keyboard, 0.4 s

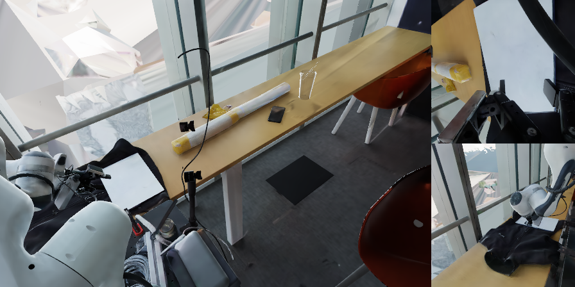R -512 785 698, 61 68 40, -63 73 -27, 57. Camera 863, -5 66 75, 100 7 0

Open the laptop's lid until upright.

> a9 f18 s8 k1 q3 l2
